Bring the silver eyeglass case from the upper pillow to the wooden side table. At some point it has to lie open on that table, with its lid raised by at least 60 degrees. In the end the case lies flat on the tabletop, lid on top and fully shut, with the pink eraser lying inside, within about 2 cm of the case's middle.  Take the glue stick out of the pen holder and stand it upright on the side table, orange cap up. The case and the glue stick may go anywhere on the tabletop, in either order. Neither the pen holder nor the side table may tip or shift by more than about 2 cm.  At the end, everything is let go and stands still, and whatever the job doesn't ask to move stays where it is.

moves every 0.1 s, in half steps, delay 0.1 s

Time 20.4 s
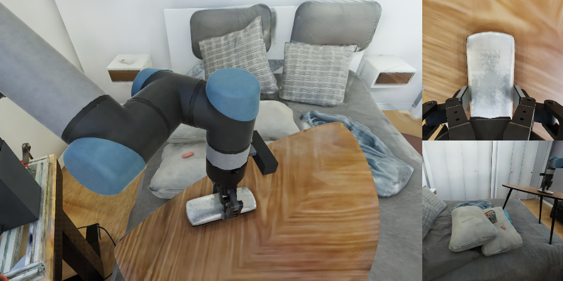C541 R507617326496600505529505404056

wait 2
R500490498484500496490
R502480498469500491490
R500476500455500487490
R500474504445498484490
R499474508442498482490
R499476510440498481490
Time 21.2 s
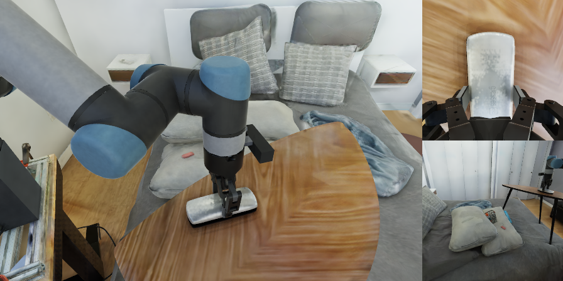C541 R508614326501599488529488405056

R497478512438498479490
R497480512438498479490
R497482512446500482490
R497486512453500485490
R497492512461500488490
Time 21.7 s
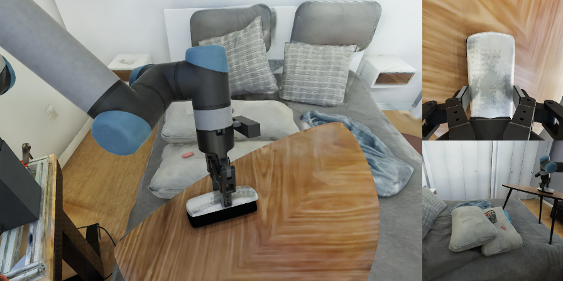C541 R508611327511590458527457414056

R495496510467500490490
R495500510473500493490
R495500508475498493490
R495502510475498493490
R497502510475498493490
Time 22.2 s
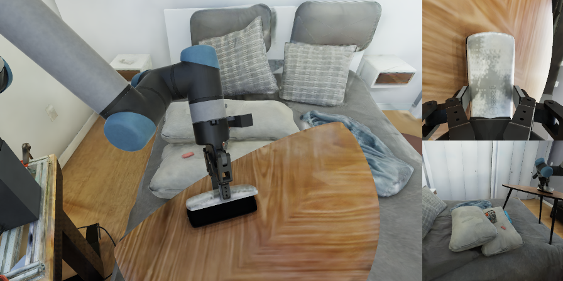C541 R507610328516581443524441423056

R497504510473500493490
R497504508477500493490
R497504508482500496490
R495504506488500497490
R496504504494500499490
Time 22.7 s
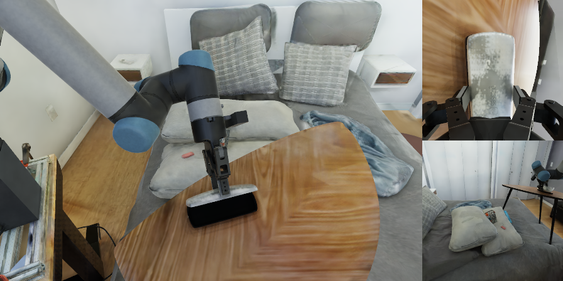C541 R507609328519572433522431431056

R498506504
R498506504
R498506502
R498504502
hold
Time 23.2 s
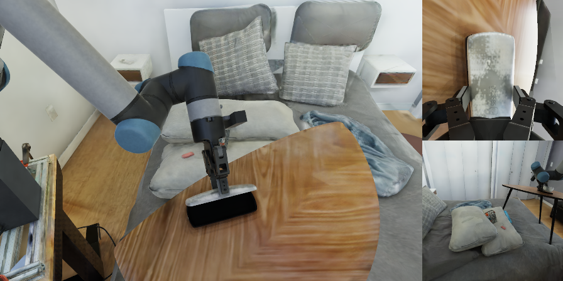C541 R507610329519571432522429433056

hold
hold
hold
R500500500500500500529
R500500500500500500529
R500498500500500500529
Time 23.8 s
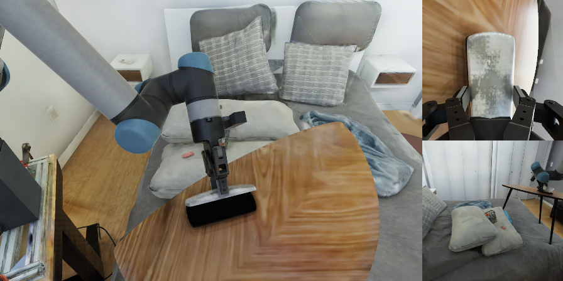C541 R507610329519571432522430433056

R500498500500500500529
R500498500500500500528
R502498500500500500514
hold
hold
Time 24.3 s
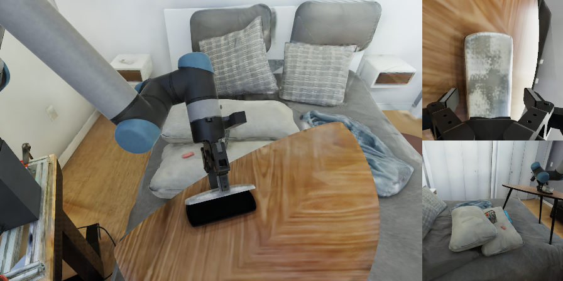C541 R507610329518571432522430432085

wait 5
R500504500516500504500
R500510500531500509500
R498516500545500513500
R498518498555502516500
R496514502558502518500
R495510506562502519500
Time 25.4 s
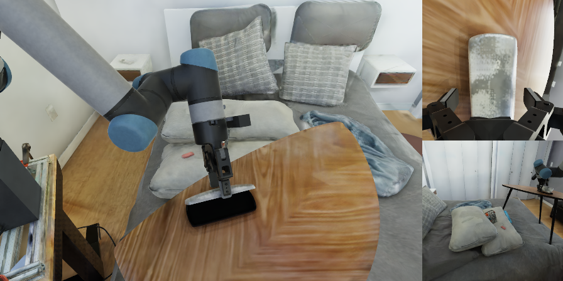C541 R507612329515582444525443422084

R493504509562502519500
R493498513564502519500
R492492519564502519500
R491486523564502519500
R491478527560502519500
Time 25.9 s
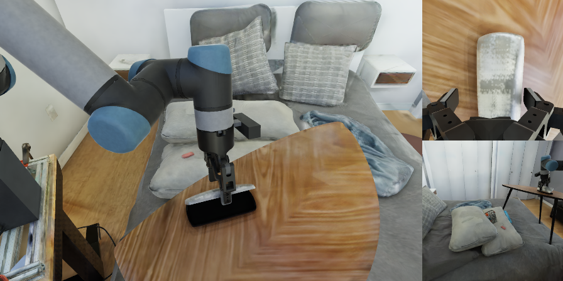C541 R506613331505596474529473408084

R489470529557502516500
R489468527549502513500
R489470529535502510500
R489472531521502506500
R488476533512500503500
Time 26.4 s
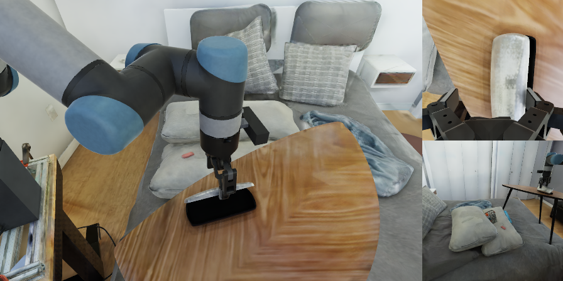C541 R505609336497600501529502404084

R488482537
R487486541
R488490537
R486496539
R485500541
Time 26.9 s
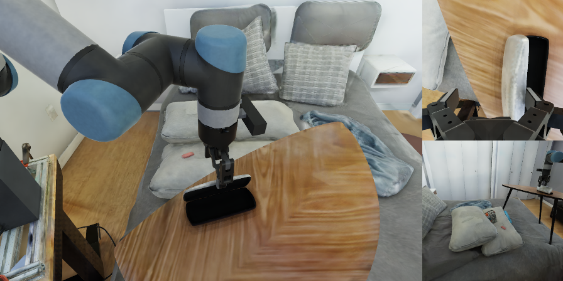C541 R504606341496600504529505404084

R486502533
R486506535
R486508533
R489508529
R492496521
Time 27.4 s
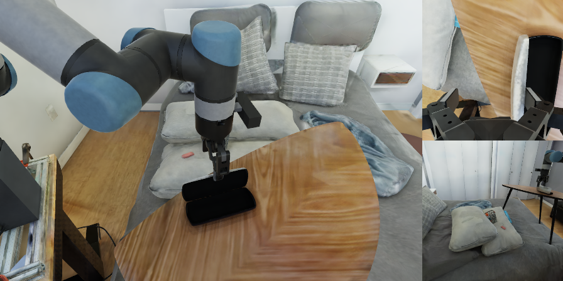C541 R502606346496600504529505405084

R495482511
R495480506
R498472504
R498464502
R497460506
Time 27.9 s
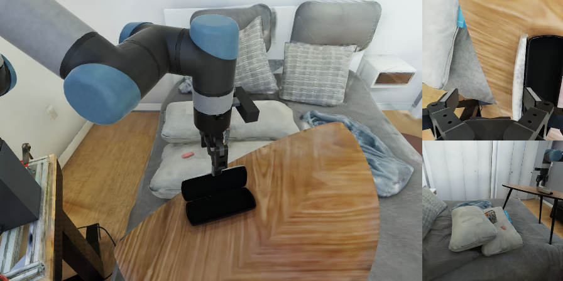C541 R501604348496600505529505405084

R497456510
R497460512
R497470512
R497480508
R497490506
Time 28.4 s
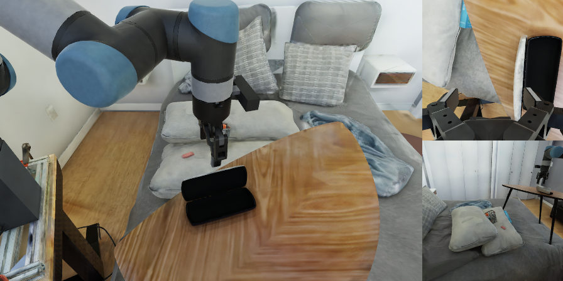C541 R501598349496600505529505405084

R500494502
R500498502
hold
hold
hold
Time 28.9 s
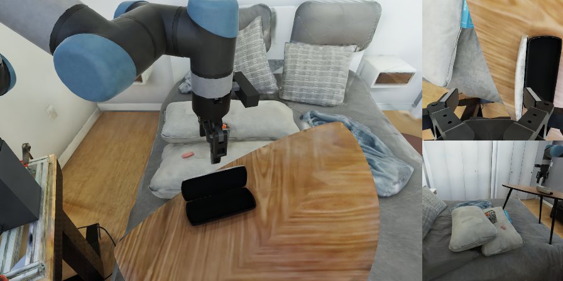C541 R501597350496600505529505405084

R506522519
R520574577498498500500
R530650664498494500500
R527642656498494500500
R514712737496490500500
R504670688496492500500
R473734763496488500500
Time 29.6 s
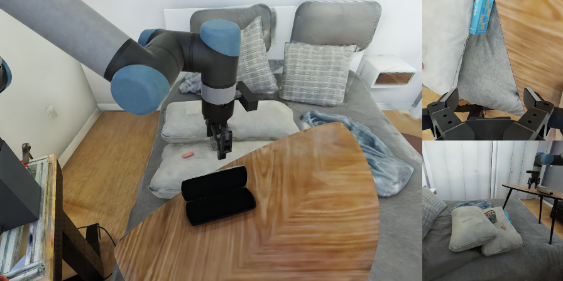C541 R505614370497600504532504405084

R469686706496490500500
R471642656498492500500
R433692710498490500500
R440652662498492500500
R392714730496490498500
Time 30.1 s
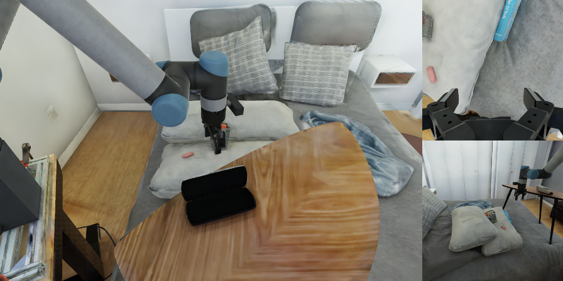C541 R502640401498600502536503407084

R406672679498492500500
R423632632498494500500
R390656655498492500500
R367670662498492498500
R383644634498492498500
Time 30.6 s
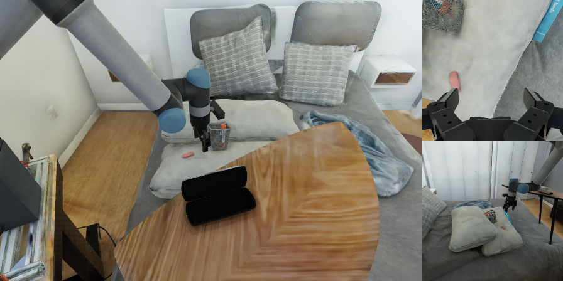C541 R489664428499600501540501408084

R391626613498494498500
R424584570
R449554539
R470532519
R481520506
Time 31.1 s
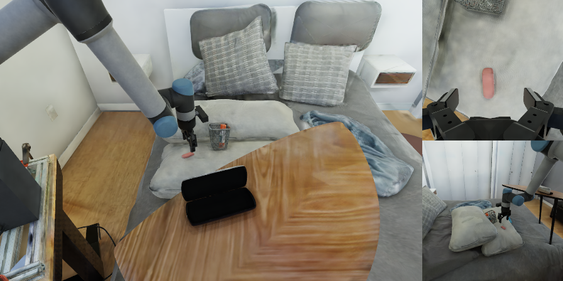C541 R476680444500600501543501410084

R488512501
R490510497
R492508497
R494506497
R498504498
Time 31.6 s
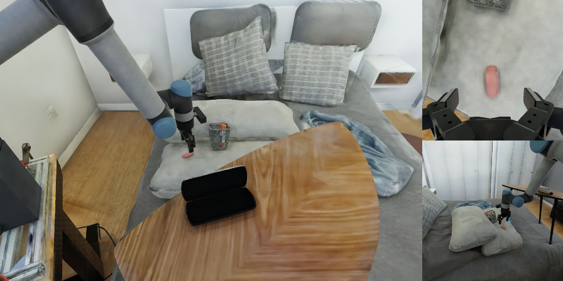C541 R474682444500600500543500410084

hold
hold
hold
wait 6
R502510500500498500460
R502522500500498500460
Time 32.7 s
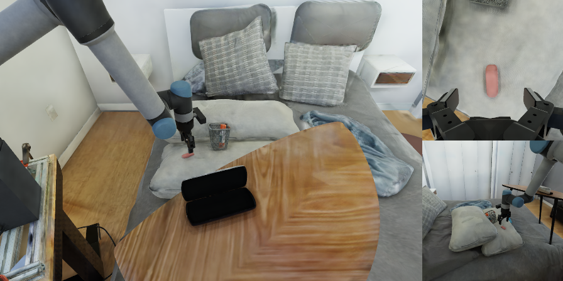C541 R474682444500600500543500410084

R502524500500498500460
R500532500
R500538500500498500460
R500540498500498500475
R500538498500498500489
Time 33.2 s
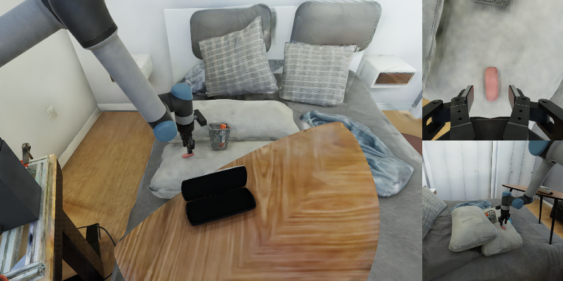C541 R474686444500600500544500410045

R500536498500498500491
R500536500
R498532500
R498530500
R498528500
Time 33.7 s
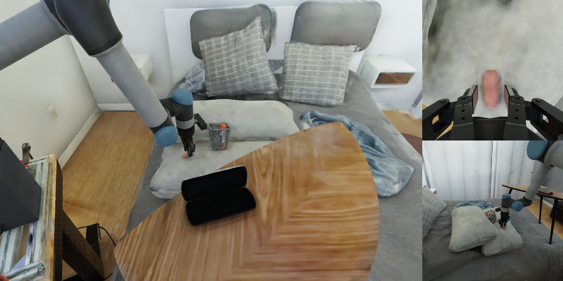C541 R475691444500600500545500411036

R498522500
R498516500
R498512500
R498508500
R498504500
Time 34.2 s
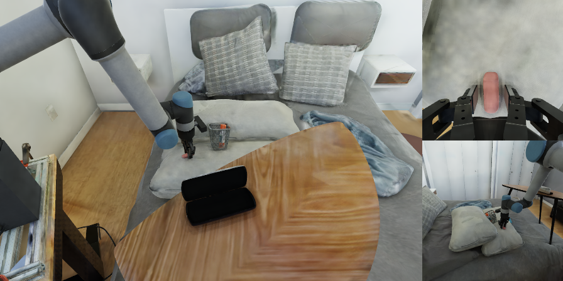C541 R474694444500600500545500411036

hold
R500500500500500500464
R500500500500500500464
R500498500500500500464
hold
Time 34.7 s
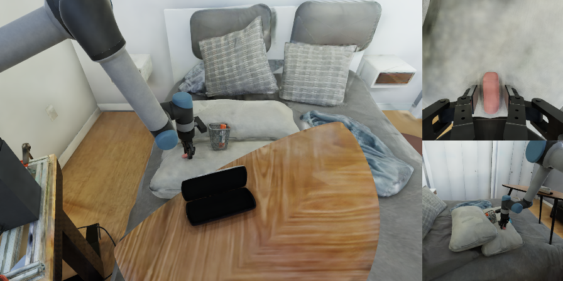C541 R474694444500600500545500411031

R500498500500500500473
R500498500500500502481
R500498500500500502481
R500498500500500502481
hold
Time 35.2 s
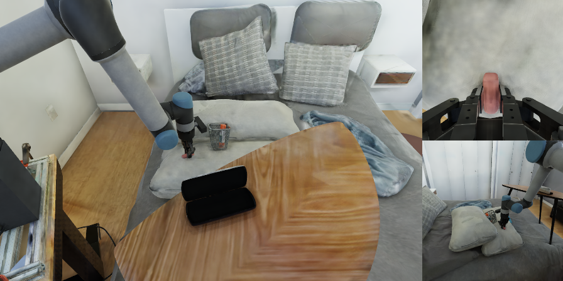C541 R474694444500600500545500411019

hold
hold
hold
R502488500
R502476500
R502464498
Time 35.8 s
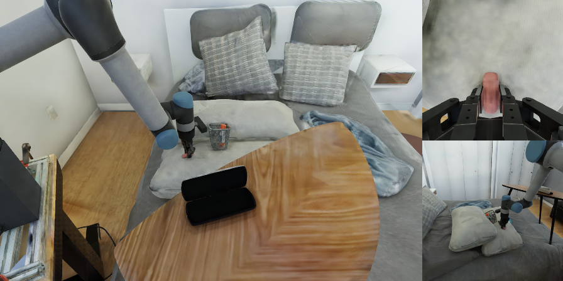C541 R474694444499600500545501411019

R502458496
R503460494
R502470496
R500482496
R500490498
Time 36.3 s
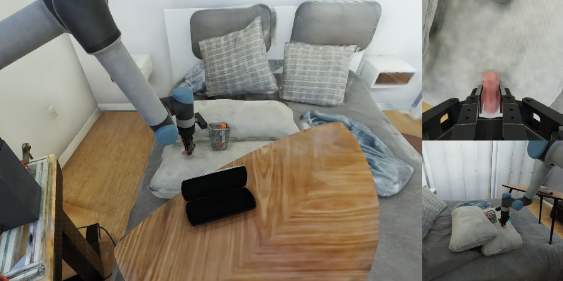C541 R475688444499600500545501411019

R500496498
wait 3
R500498498
R505494494500506498490
R513488491500512500490
R522480484500520500490
R533470475500530500490
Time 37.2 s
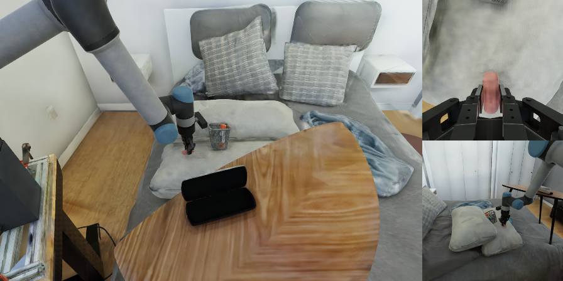C541 R475687443499600500543500410019

R542460468500540500490
R551450459500550502490
R560442452502558502490
R567432443502566502490
R571424435502574502490
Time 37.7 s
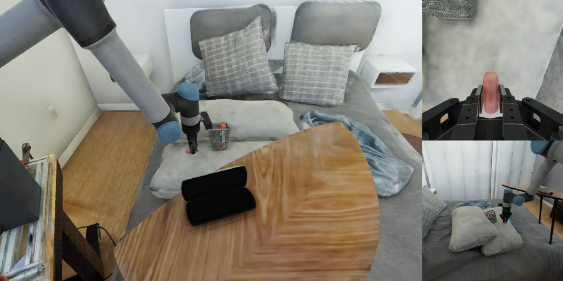C541 R481681438499600500523501403019

R575416426502580502490
R577408418500586504490
R580400410500592504490
R579394402500598504490
R580386394500604504490
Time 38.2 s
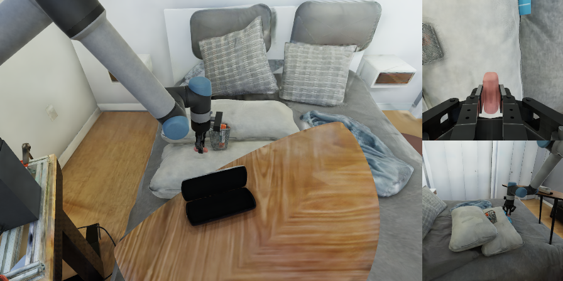C541 R492668426497600502481501402019

R577380386502608504490
R574376379501610506490
R568370373501614506490
R563366368499616506490
R557364365499616508490
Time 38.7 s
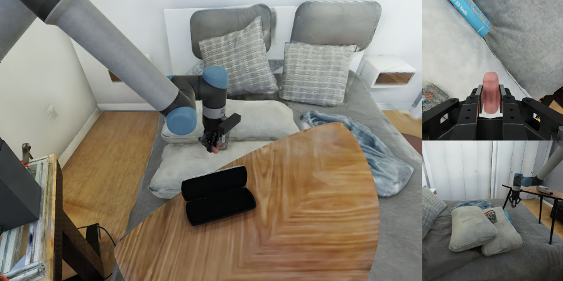C541 R503651409496600504432500427019

R549362363499618508490
R544360360499618508490
R536358359499618508490
R528358358499618508490
R520358359499616508490
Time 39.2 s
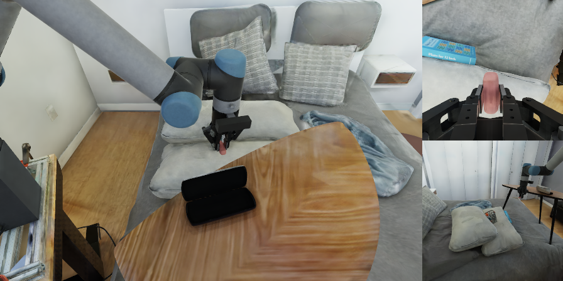C541 R510630388495600506402496479019

R511360362499614510490
R505362366499612510490
R498366371497610510490
R493370377497606510490
R487376382497602510490
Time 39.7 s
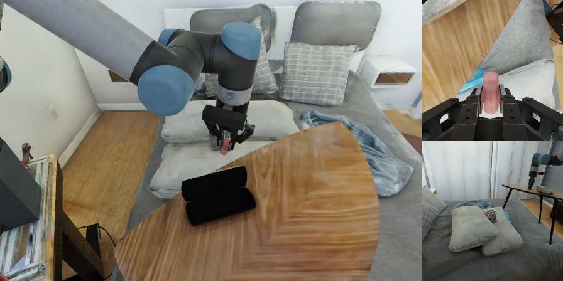C541 R511610368494599508408491538019

R484382390499596508490
R479388397499590508490
R478396405499584508490
R477404413499578508490
R476412423499570508490
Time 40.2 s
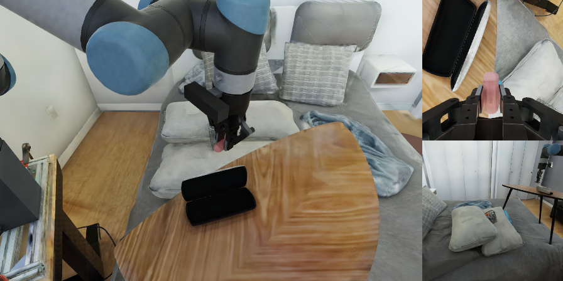C541 R509593351494599510437488577019

R477422433499562506490
R478432443499554506490
R481442452500546504490
R486454462500536504490
R491466473500526502490
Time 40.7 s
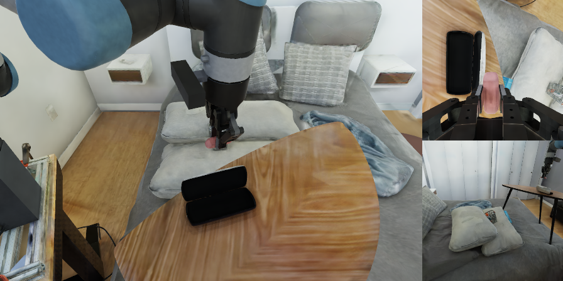C541 R505582341494599512465487593019

R496478483500516502490
R499486492500510500490
R500492496
R502494498
hold
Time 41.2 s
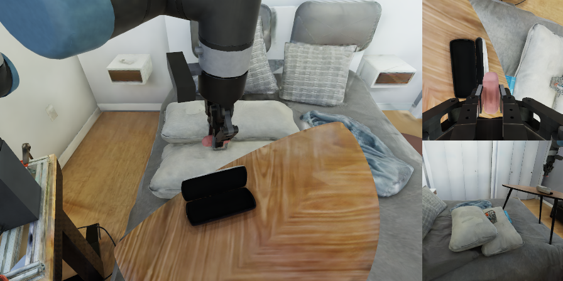C541 R504579339494599512473486595019

hold
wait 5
R511554469
R528650414
R531700387
R523680400
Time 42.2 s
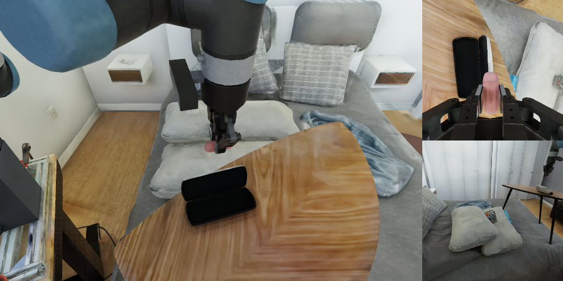C541 R506584335495599512474487596019

R512634427
R503582458
R500546480
R497526492
R496514498
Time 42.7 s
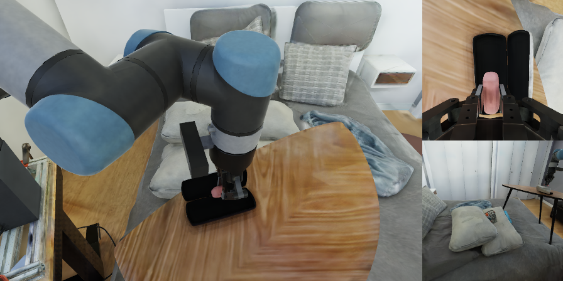C541 R508602324495599512474487596019

R498506500
hold
R500494504
R500494504
R500492504
